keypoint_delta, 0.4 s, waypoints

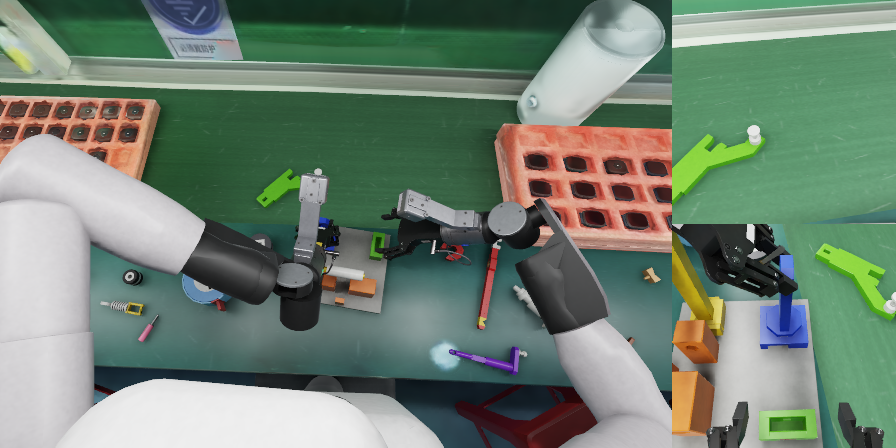R 105 720 229, -72 68 15, 22 1 97, 69. L -30 708 246, 11 74 67, 99 -1 -15, 31. Camera 841, 0 94 33, 100 0 0

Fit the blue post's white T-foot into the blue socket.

R500500500499500496501500505 L501506501484499502515499497
